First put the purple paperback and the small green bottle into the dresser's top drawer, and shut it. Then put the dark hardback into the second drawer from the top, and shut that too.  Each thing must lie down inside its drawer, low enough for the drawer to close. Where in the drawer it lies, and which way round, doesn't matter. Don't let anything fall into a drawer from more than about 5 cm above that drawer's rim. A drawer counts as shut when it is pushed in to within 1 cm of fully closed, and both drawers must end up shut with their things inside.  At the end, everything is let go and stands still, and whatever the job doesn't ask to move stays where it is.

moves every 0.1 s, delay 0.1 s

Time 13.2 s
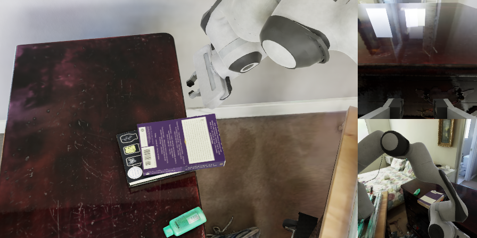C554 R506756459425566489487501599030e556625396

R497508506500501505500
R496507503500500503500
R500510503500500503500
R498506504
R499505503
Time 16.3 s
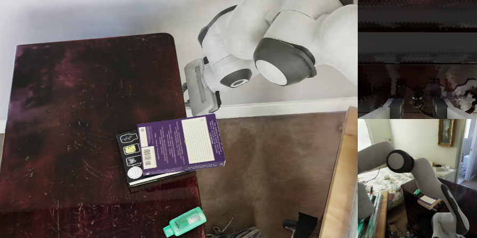C554 R498769461418557490488500599030e556643401

R500500500500500500469
R500500500500500500469
R500500500500500500483
R500501500499500500488
R500501500499500500488
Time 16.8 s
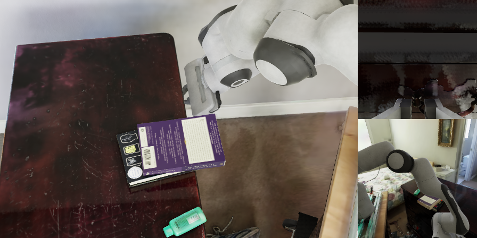C554 R498769461418557490488500599013e556642401

R500501500499500500488
R504501501
R508501501
R518501503
R527501504
R536501505
R539501506
R538501506
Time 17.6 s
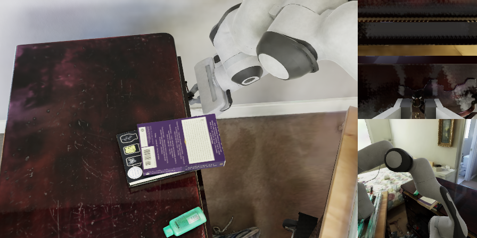C554 R508769462418557490488500599012e558641403

R537501506
R536500506
R537500506
R538500506
R537500506
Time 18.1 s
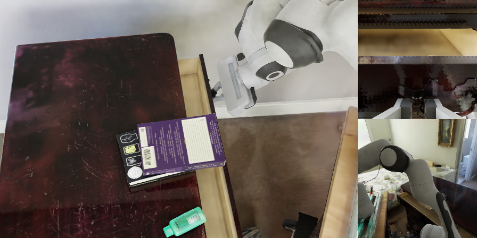C554 R526769465418557490488501599012e563638408

R533500505
R529500505
R523500504
R519500504
R516500503
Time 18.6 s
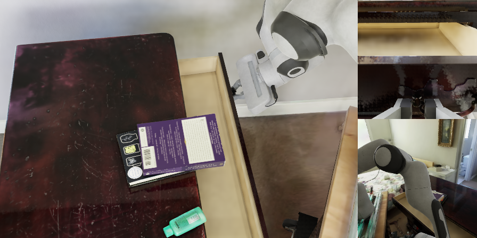C554 R540769466418557490488501599012e567638411

R514500503
R513500503
R511500502
R510500502
R509500502
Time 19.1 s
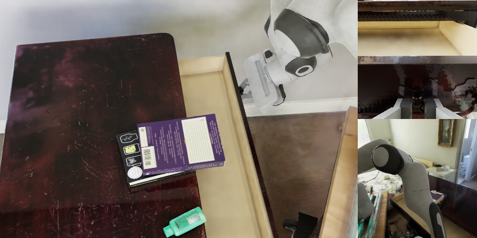C554 R545769467418557490488501599012e568638413

R508500502
R508500502
R509500502
R509500502
R507500502
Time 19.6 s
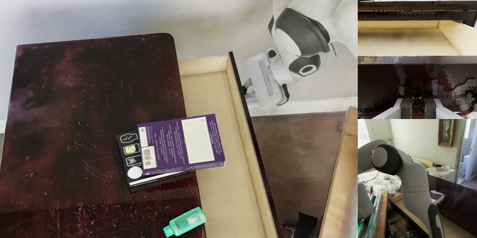C554 R547769467418557490488501599012e569638413

R504500501
R504500501
R504500501
R504500501
R504500501
R504500501
R504500501
R505499501501500499540
R506498502500500499540
R516489502500500500540
R521480500498500501540
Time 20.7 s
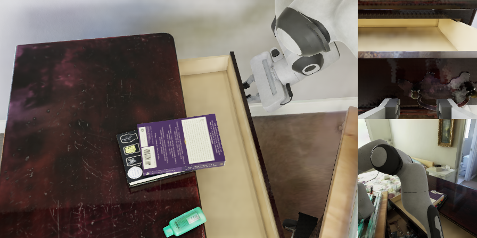C554 R551769468419558490488500599046e570637413

R515474488492504500523
R503473477486507500513
R490475468485508500500
R490477470485508499500
R492477472485509499500
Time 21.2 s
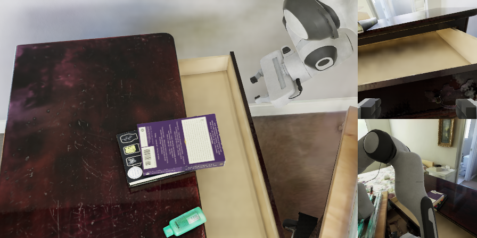C554 R554758461418555488497517599078e571626412

R492478473485509499500
R490478471485509500500
R489479470484509500500
R488480471484509500500
R488481471484509500500
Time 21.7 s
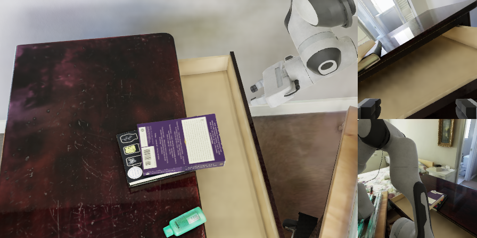C554 R550746446415551487515547587078e572612405

R486481471483508500500
R486482470483508500500
R486482472483508500500
R486483471483508501500
R485483470483508501500
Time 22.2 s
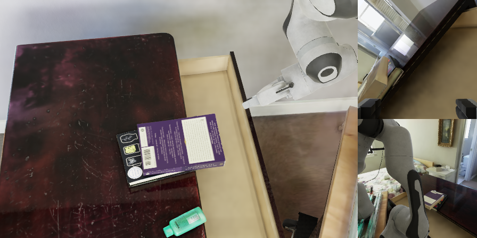C554 R543737431412546485526572564078e573602398

R485483471483508501500
R485483470483507501500
R485483471483507501500
R486484472484507501500
R488485475486506501500
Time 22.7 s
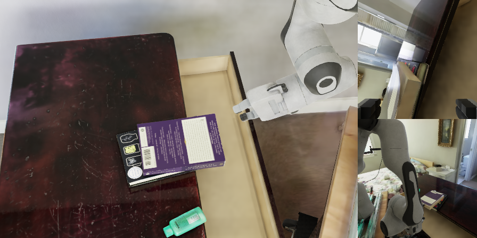C554 R535729417409539484532589534078e576595392

R491489482490504501500
R492491486492504501500
R493492488493504500500
R494492487494503500500
R495494490495502500500
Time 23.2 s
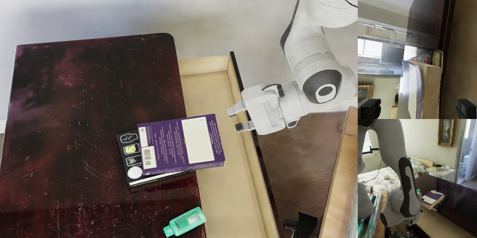C554 R532724409407535485532593517078e578590388

R496496492496501500500
R496496493496501500500
R496495493496501501500
R496495493497502501500
R497496492497502500500
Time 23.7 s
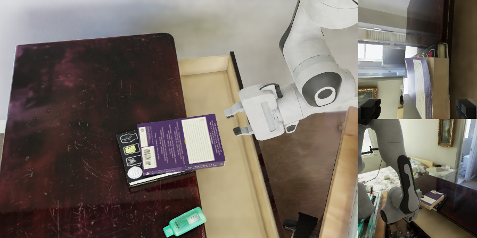C554 R530722405407533485532594507078e578588386

R497496494
R498497497
hold
hold
hold
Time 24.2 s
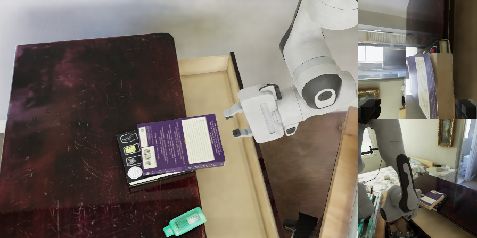C554 R529721404407533485533594505078e578589385

R497508497499500506500
R495516495498501511500
R494524495498501514500
R494522496498501513500
R493510499499501508500
R492507499500501505500
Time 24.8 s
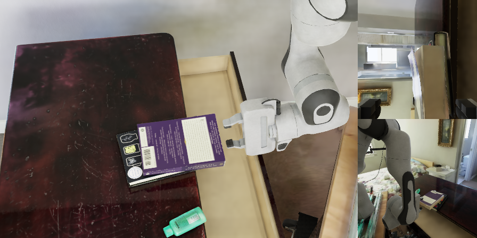C554 R527728401402516486516599502078e571601394

R490504498500500504500
R492504498499500504500
R494504499
R494500500
R493500499
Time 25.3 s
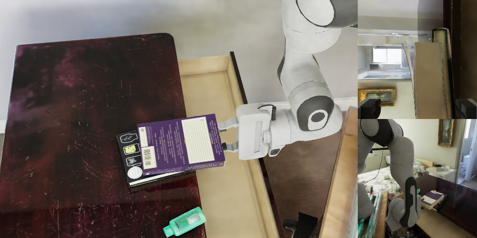C554 R523731401401510487510600501078e568606397

R494501499
R494501499
R495500499
R494501499
R493501499500500501500
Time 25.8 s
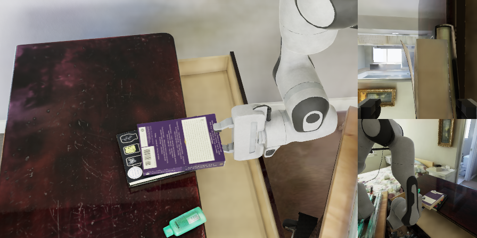C554 R520731400401510487510600501078e568606396

R494501499
R497501499
hold
hold
hold
R500500500500500500460
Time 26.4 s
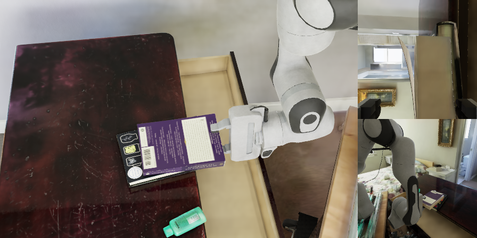C554 R519731400401509486509600501078e567607396

R500500500500500500460
R500500500500500500460
R500500500500500500460
R500500500500500500474
R500499500500500500476
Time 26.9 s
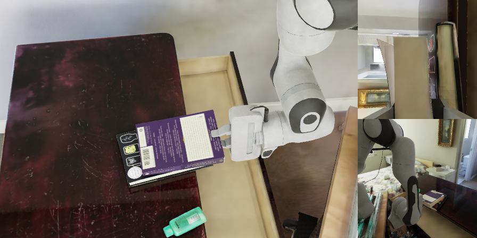C554 R519731400401509487509600501024e567607396

R500499500500500501476
R500499500500500500476
R505485500501498500490
R510471499501495499490
R514467493503488498490
R515476488505483497490
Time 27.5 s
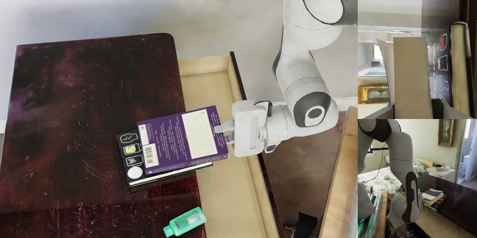C554 R521724399402510481510599503025e570602393

R512489484505480497490
R509492484505481497490
R507493486505480497490
R507493487505480497490
R507495490504480497490
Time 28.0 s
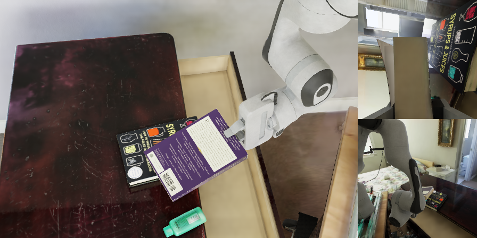C554 R526719392413517454512598515025e573593387

R506496492504481497490
R504497493503481497490
R504497494503481497490
R504497495503480497490
R505497495504480497490
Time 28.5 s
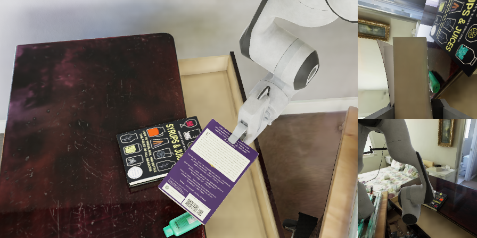C554 R529717386439526425509596526024e572592384

R504496495504480497490
R505495494504481497490
R505494494504481497490
R506494495505481497490
R505496495507481496490
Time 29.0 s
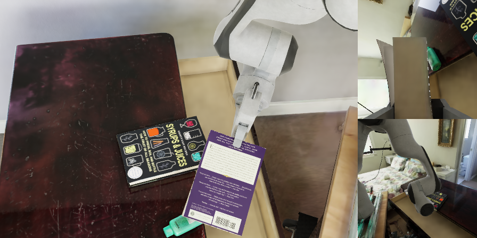C554 R531715383470534411502593535024e571591379

R504497495508482496490
R502498497505490498490
R502501499505491498490
R504506502508489497490
R501506499509485496490
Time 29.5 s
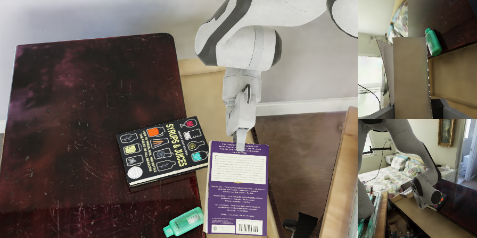C554 R533715381495546411497589546024e570589374

R496505496508486496490
R499502500504492498490
R501501503
R502500503
hold
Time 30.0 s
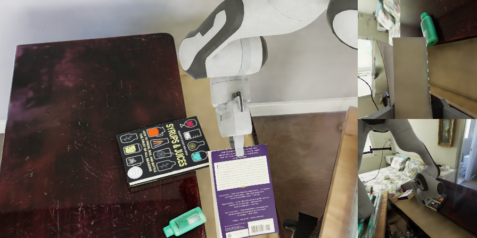C554 R532717379511553416493585553024e568590371

hold
hold
R500512501
R500524501
R500535500
R500535500
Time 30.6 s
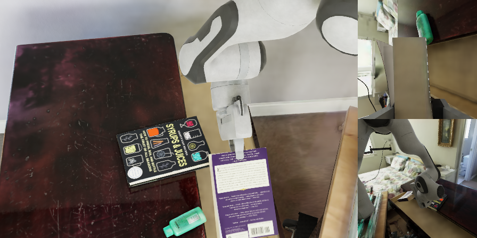C554 R533723380510553416493585552024e564593372

R499531501
R499529502
R499518501
R499514501
R499513501
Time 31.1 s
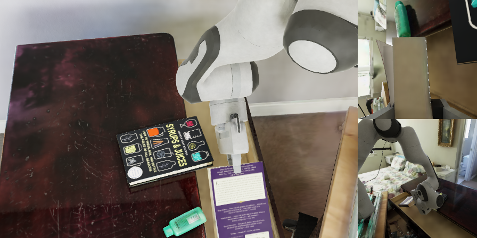C554 R533737380510553416493585552024e556604375

R500512501
R501512500
R499508501
R499507501
R501508500
